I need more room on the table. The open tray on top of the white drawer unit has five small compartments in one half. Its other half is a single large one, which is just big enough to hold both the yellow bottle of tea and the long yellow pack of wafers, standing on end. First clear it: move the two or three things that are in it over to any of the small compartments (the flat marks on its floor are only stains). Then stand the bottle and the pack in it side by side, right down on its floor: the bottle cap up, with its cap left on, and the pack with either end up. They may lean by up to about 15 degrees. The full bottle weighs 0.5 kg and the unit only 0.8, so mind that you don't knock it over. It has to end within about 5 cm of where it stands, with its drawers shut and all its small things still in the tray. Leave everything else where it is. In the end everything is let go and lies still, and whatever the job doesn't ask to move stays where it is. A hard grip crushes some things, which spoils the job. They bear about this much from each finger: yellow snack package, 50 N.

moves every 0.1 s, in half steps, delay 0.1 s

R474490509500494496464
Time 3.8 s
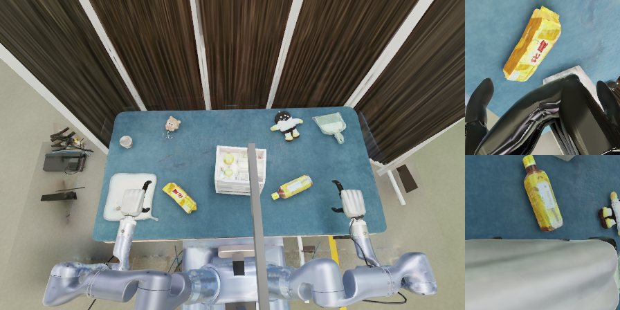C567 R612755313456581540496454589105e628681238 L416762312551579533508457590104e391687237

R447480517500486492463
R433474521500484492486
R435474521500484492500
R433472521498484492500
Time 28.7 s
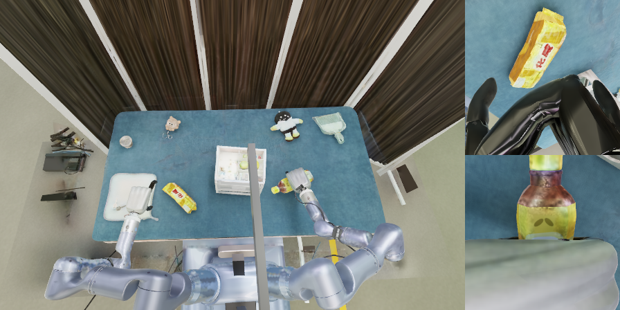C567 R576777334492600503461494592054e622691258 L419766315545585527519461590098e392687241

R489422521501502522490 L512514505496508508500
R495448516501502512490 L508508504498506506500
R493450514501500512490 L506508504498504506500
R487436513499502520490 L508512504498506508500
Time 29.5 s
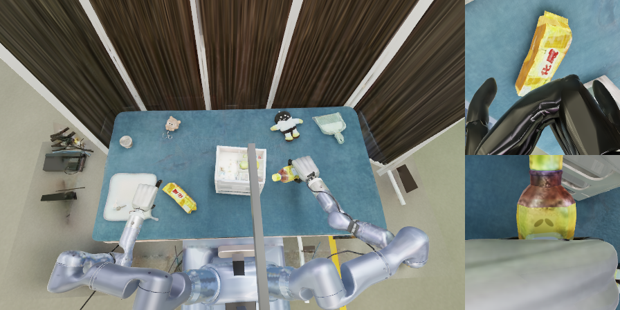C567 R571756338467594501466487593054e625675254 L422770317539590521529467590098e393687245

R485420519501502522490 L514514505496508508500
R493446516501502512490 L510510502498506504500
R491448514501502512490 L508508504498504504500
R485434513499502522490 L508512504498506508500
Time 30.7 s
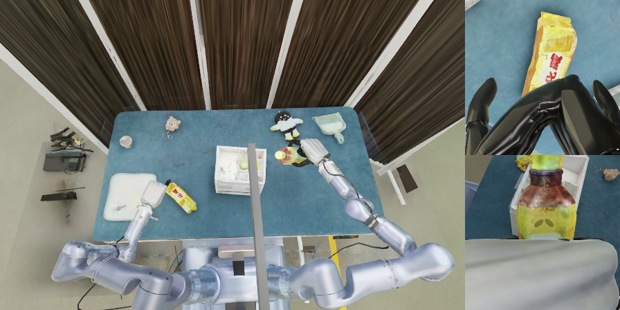C567 R562722343430572499479481596054e625664247 L427776320526596512544477587098e394687251

R463444518499504522490 L516512505498508506500
R457458518497506522490 L512512505496508508500
R443464517495508526490 L512516507496508510500
R447470513497506522490 L512512507498506508500
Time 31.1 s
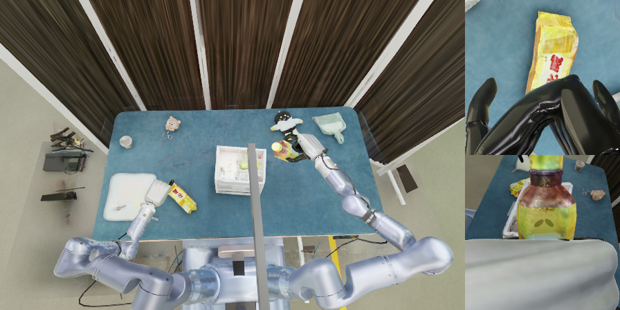C567 R552714346419559499485482597054e623660252 L430778321521597509550482585098e395687254

R445482513497506520490 L510512504498506508500
R437492515495508520490 L510512506496506508500
R425496512493508522490 L512514507496508508500
R427496512493508522490 L512514507498508508500
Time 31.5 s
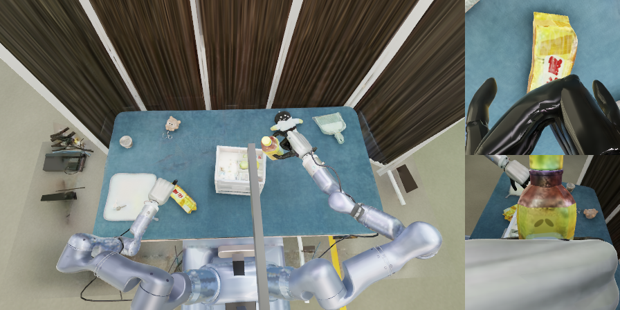C567 R541713347413549500491485598054e619659260 L431780322516598506554486583098e396687256

R429498513493508520490 L512514505498506510500
R427500512493508520490 L512514505496506510500
R452498508497506514490 L510508502496504504500
R452498508497506514490 L510508504498506504500
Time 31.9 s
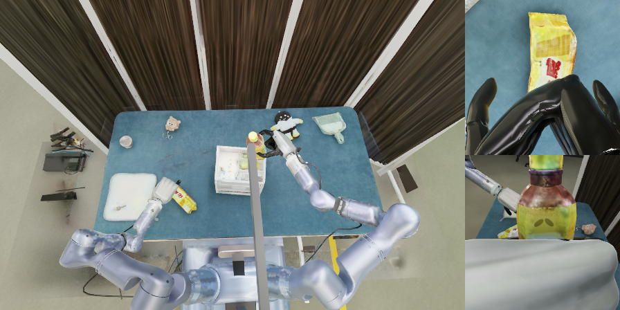C567 R526714349407535501498490600054e612664273 L433783323510599503559492581098e398688259

R441500513495508518490 L510510506498506508500
R427500510493506520490 L510512506498506508500
R452498508495504514490 L510510502498504504500
R464496508498504510490 L506508502498504504500
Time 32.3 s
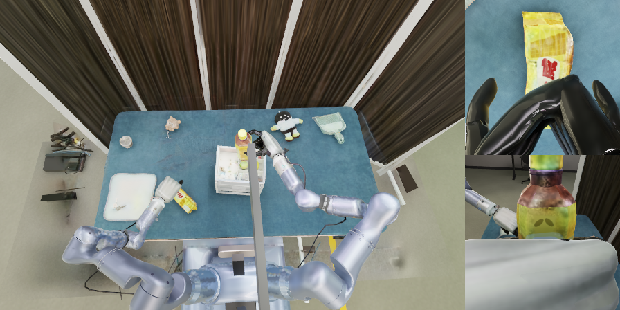C567 R515715350404526504502495600054e606669281 L435785324506600502562495579098e399688261

R465496510498506510490 L506508502498504504500
R464496508498504510490 L504506504498504506500
R470494507500504510490 L504506502
R478492507500504508490 L504504502
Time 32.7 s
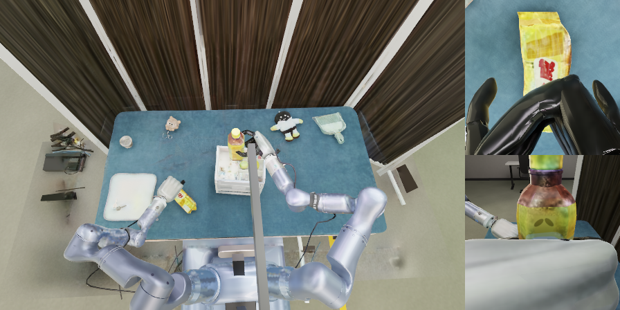C567 R508716351402520506506499600054e600673286 L436786325503600500564498577098e400688263

R480490505500502506490 L504504500500502502500
R484490507502502506490 L504504500
R484490507502502506490 L502504502498502502500
R484490505 L502504502
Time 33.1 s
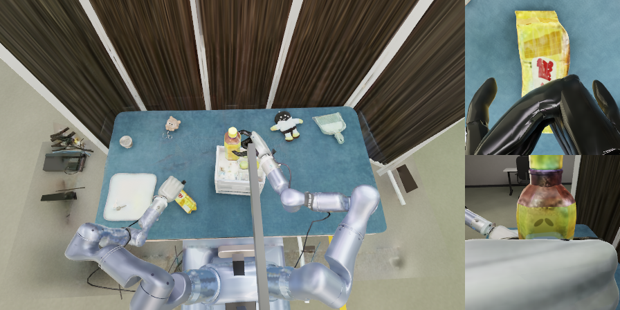C567 R505717352402517507507500600054e598675288 L437787325502600500565499576098e400688263

R484490505500502506490 L500502502500502502500
R490490506
R496490506
R498490506
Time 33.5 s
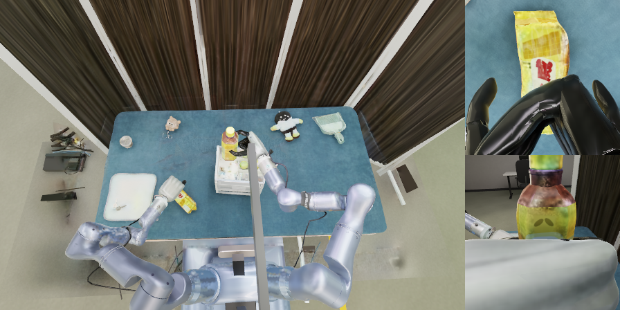C567 R503717352401515507507501600054e596676289 L437787325501600500565500576098e400688264

R498490504
R498490502
R500490504
R498492502
